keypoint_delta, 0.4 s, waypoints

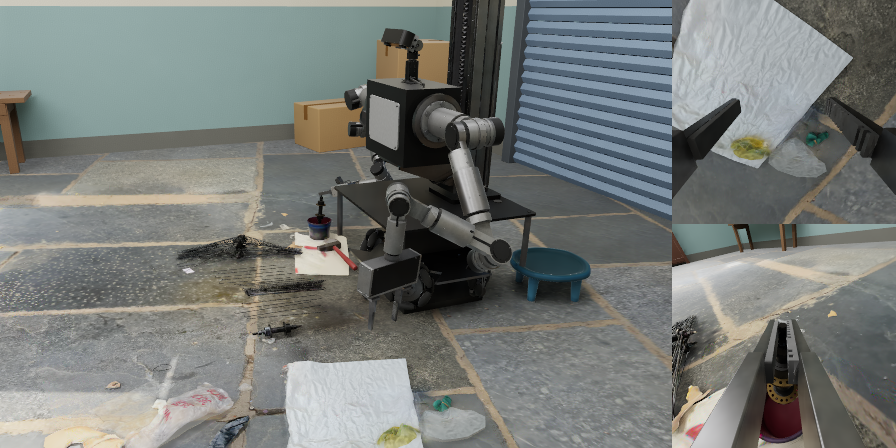R -58 740 2410, -84 31 44, 50 12 86, 7. L 116 726 1293, -9 99 7, 79 3 61, 72. Camera 937, 0 34 94, 100 0 0

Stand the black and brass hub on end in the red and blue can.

R502530505504502506498500494 L552561475524499460504503533
